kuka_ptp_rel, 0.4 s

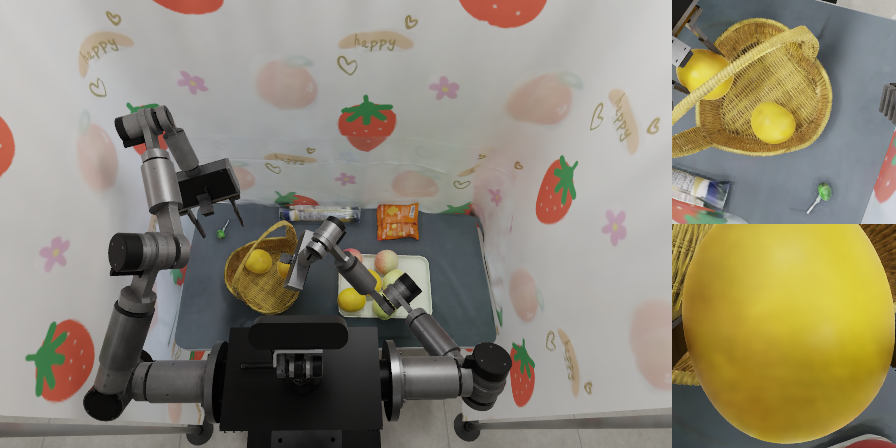R joints 154 -115 -123 -73 25 115 -20, 355 61 132, 22 27 -94, 95 -28 14, 71. L joints 138 -112 -41 -51 -52 -120 1, 365 218 392, -32 -19 -93, -27 96 -10, 92. Camera -94 -43 1296, 46 -3 -89, -2 -100 2

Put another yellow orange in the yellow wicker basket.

R: PTP_REL {A1 -5.81, A2 -0.84, A3 -2.19, A4 7.03, A5 -4.67, A6 -10.21, A7 -3.33}
R: GRIP(31.1)
